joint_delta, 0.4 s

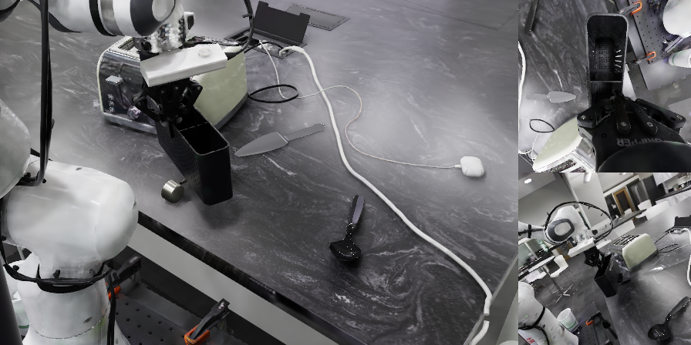R joints 15 -27 1 -155 -2 127 -45, 355 93 168, 0 -4 -100, -87 49 -2, 4. Camera -310 -517 738, 67 43 -60, 53 -85 0

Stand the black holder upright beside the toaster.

R583510526505542512434497
